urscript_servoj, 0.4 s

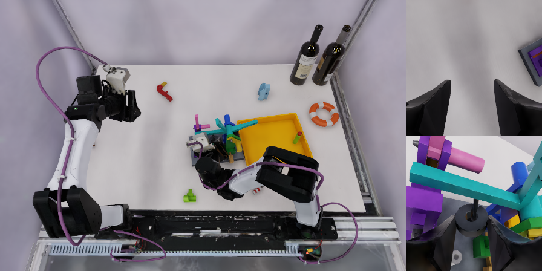R joints 67 112 44 52 65 -12, 294 -1 100, 99 4 -12, 9 -90 43, 38. L joints 5 75 68 -38 22 12, 346 278 229, 69 -33 -65, -33 -94 12, 49. Camera -170 12 970, 49 3 -87, 1 -100 -3
servoj([1.1716, 1.9536, 0.7729, 0.9124, 1.1277, -0.2074]) # right
rq_move(141) # right
servoj([0.0872, 1.3042, 1.1823, -0.6555, 0.3915, 0.2137]) # left
rq_move(108) # left

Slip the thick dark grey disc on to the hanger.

servoj([1.1634, 1.9632, 0.7602, 0.9551, 1.1194, -0.2292]) # right
rq_move(255) # right
rq_move(107) # left
